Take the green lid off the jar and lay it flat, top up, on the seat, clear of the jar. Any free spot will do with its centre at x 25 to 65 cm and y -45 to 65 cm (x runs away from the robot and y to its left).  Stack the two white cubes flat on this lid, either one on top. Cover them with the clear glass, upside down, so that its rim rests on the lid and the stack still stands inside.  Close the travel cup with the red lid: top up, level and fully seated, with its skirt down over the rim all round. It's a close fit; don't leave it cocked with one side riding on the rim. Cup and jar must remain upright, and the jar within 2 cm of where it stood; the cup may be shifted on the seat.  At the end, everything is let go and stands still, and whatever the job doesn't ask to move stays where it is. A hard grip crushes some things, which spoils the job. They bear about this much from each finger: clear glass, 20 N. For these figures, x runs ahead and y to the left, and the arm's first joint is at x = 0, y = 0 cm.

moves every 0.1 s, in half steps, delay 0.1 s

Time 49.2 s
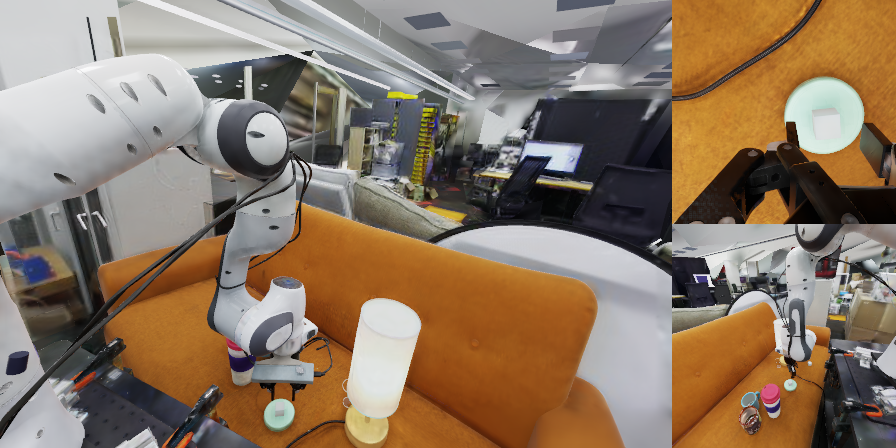C520 R480674383497600493400498504050e461505362

R524356385493570521500
R530362384494576523500
R535370387492580524500
R545404398494584525500
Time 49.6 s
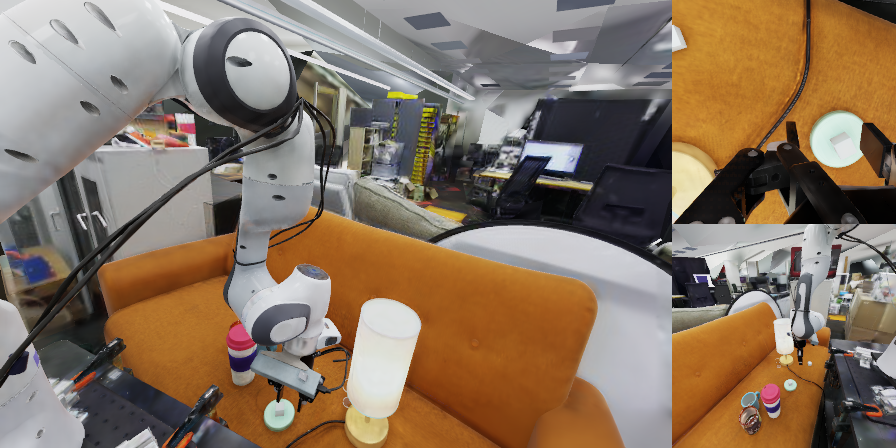C520 R486658367487599492407491536050e466490347

R556436406494584523500
R570488420494586523500
R584530432494586523500
R599578450496584523500
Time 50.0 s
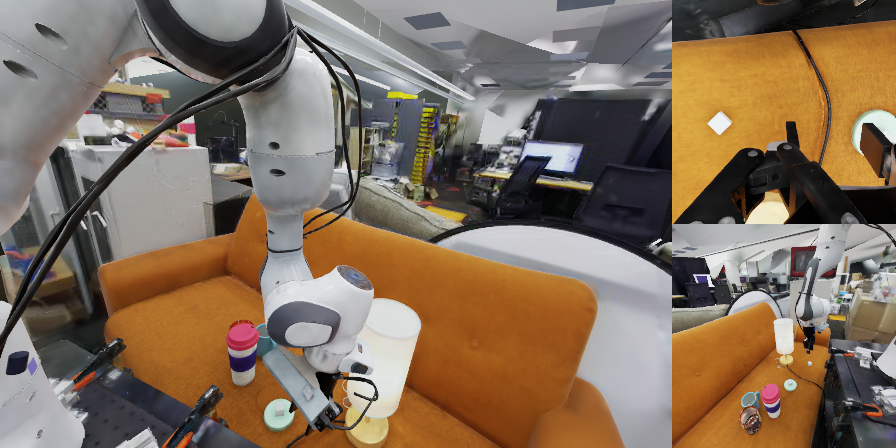C520 R494649350474597496433485573050e469482332

R611614458495582521500
R614640464495576521500
R614654468495574521500
R603646475497564519500
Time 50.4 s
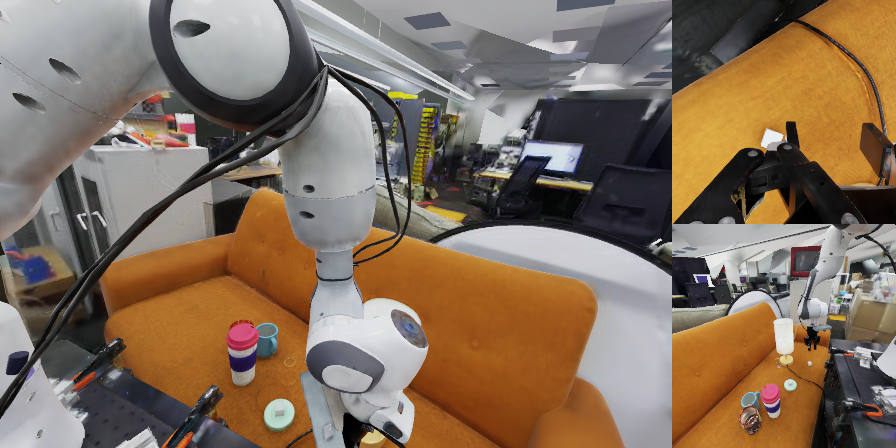C520 R508659341466594505470484594050e478493325

R593632483499554516500
R564620496500540512500
R539612506502528510500
R516594514501516508500
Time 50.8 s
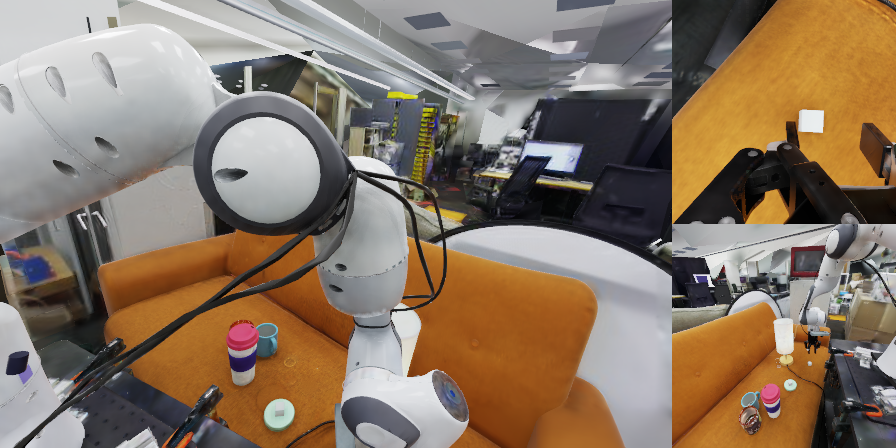C520 R519677336463592513499486599050e486513322

R505580517503510506500
R504554515503506504500
R506534515
R510520515
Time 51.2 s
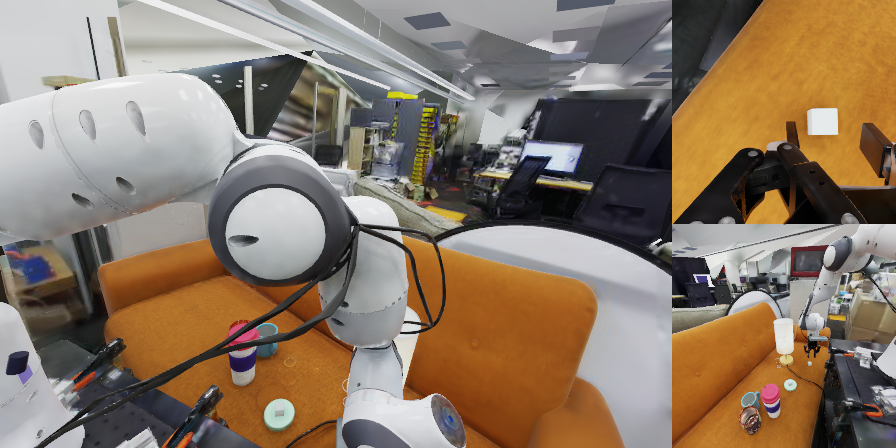C520 R519685337462591513502487599050e487522322

R510514513
R508512513
R506512511
R502512510
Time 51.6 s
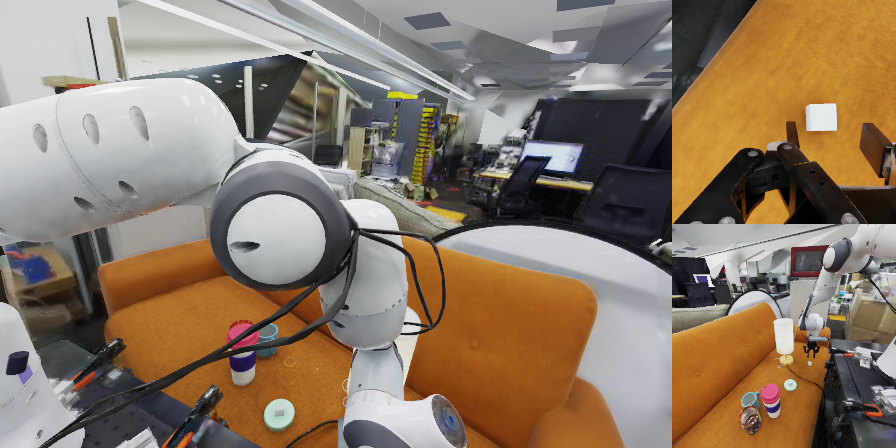C520 R520686338462592514503486599050e487523322

R501510506
R501506504
hold
hold
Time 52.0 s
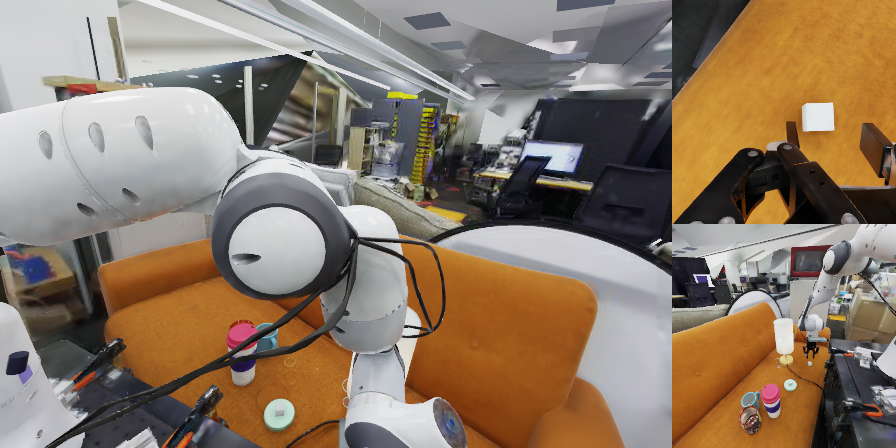C520 R520688339461591515503486599050e487525322

hold
hold
R498496498
R498496498
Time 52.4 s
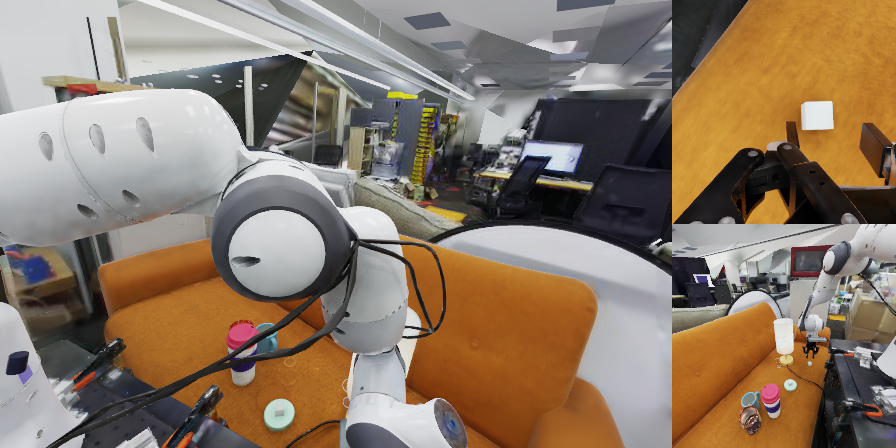C520 R520688339461591515503485599050e487525322

R498498498
R498498498
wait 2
R492510501502498502500
R486524502505496503500
R480540503505496505500
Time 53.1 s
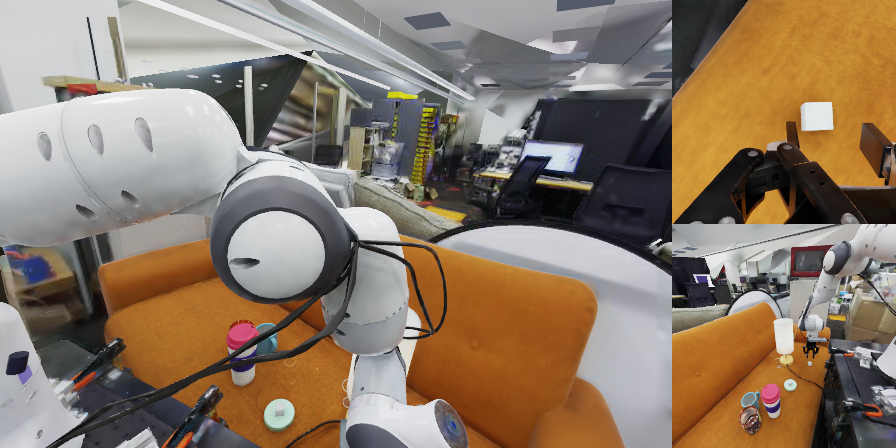C520 R519688339461591516504485599050e488526321

R480554503505496505500
R485558504
R491556506
R497542505
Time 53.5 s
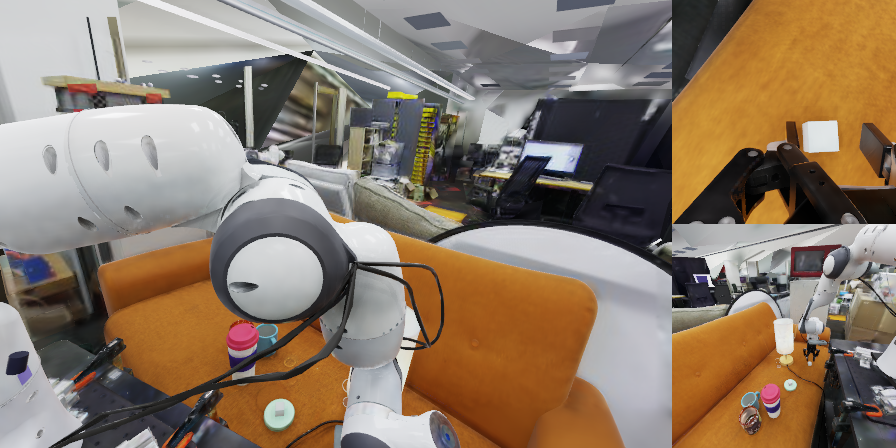C520 R515694340458589517504483599050e488530321

R505528503
R510518500
R510512500
R510510498
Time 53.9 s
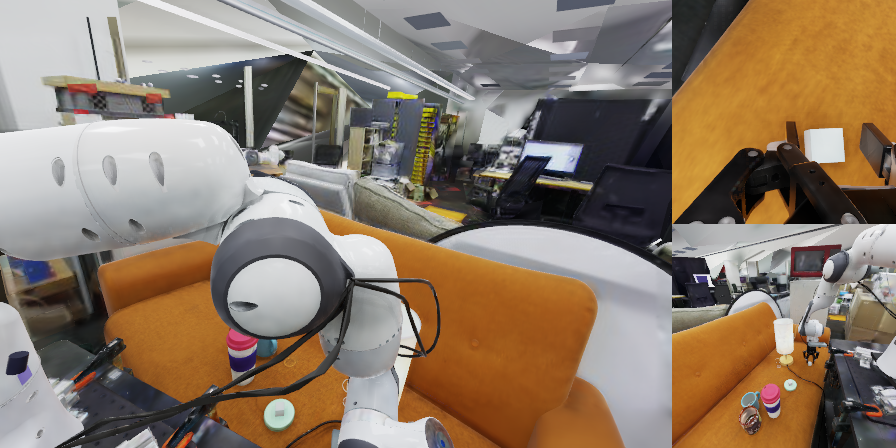C520 R515696340458589517504483598050e488533321

R506510499
R504510497500496498460
R502508498500498498460
R502506498500498498460
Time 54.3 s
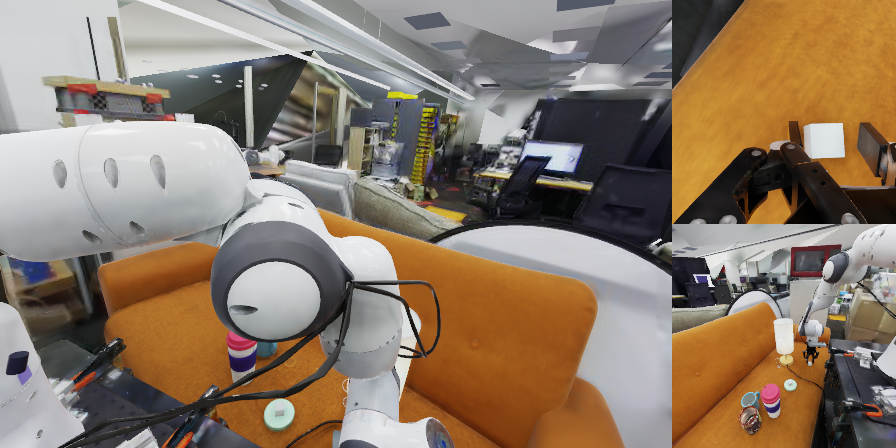C520 R515697340458589517503482598042e488534321

R502502498500498498462
R504500497500500498471
R502500498500500498475
R502500498500500498475
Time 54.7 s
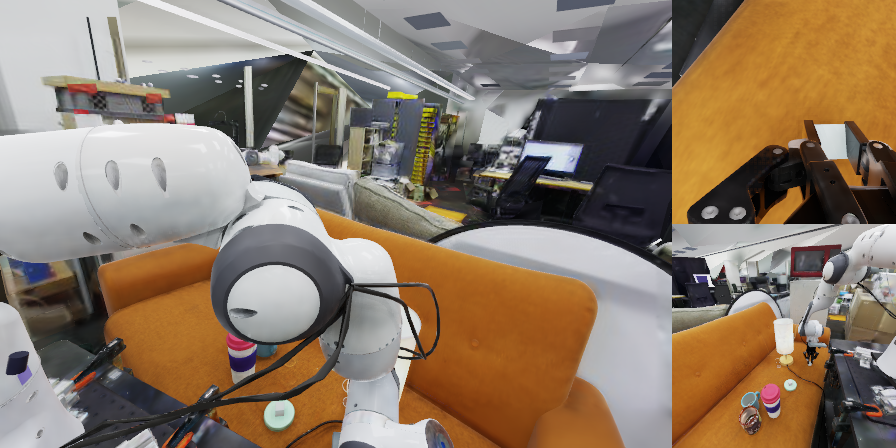C520 R516697340458589517503482598025e488534321

R502500498500500498475
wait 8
R507486495
R513474494
R519436491
R519398491
R506360497499502504490
R488334502497502507490
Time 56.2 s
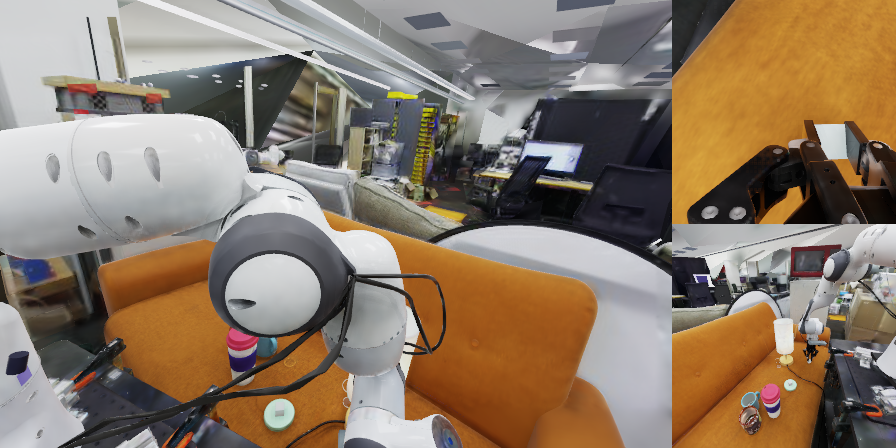C520 R522691339462591518502482598025e488528320

R457338521496508511490
R431352539494516513490
R395382577490528514490
R372406609488538514490
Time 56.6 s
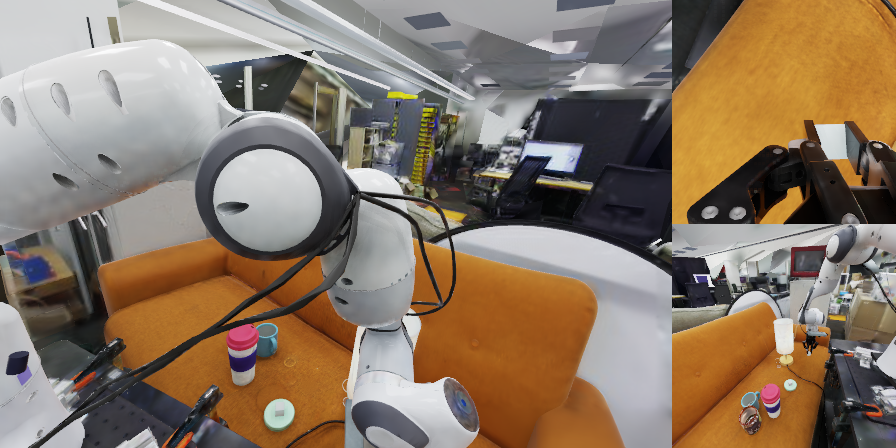C520 R521674342462591519506482598025e486513321

R355432632484546513490
R350450639482550513490
R352466637482552513490
R357474634482554511490
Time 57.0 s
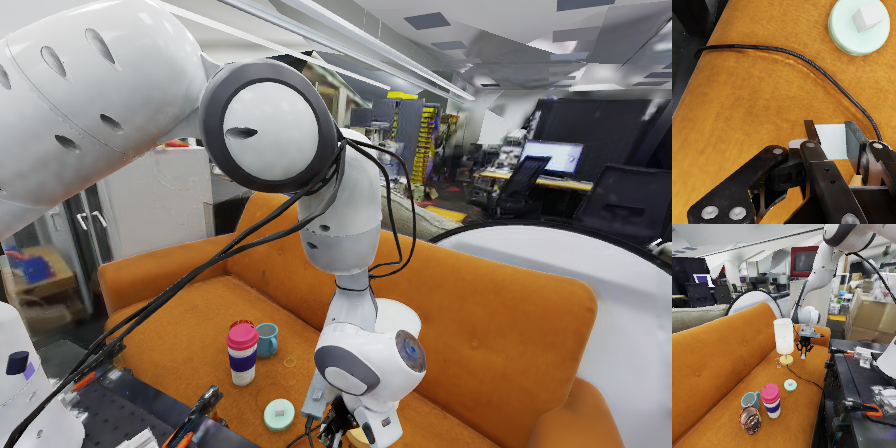C520 R503666363461590522527488596025e481503330

R371486622483552511490
R382494614483548511490
R408506585487540508490
R431520564489532508490
